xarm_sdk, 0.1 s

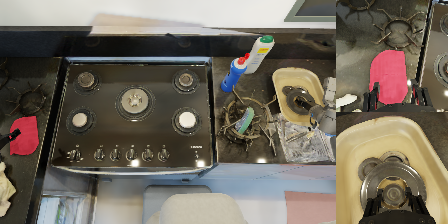R 542 -546 58, 65 -18 -74, -27 -96 0, 43. L 355 693 144, 63 23 -74, 34 -94 0, 60. Camera 119 70 982, 37 0 -93, 1 -100 0
right.set_servo_cartesian([542.2, -546.4, 58.2, 180.0, -42.3, -15.5])
right.set_gripper_position(501)
left.set_servo_cartesian([355.4, 693.1, 144.2, -179.7, -42.4, 20.0])
left.set_gripper_position(702)

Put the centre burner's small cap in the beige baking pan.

right.set_servo_cartesian([542.2, -546.4, 58.3, 180.0, -42.2, -15.5])
right.set_gripper_position(631)
left.set_servo_cartesian([355.5, 693.0, 144.3, -179.8, -42.4, 20.0])
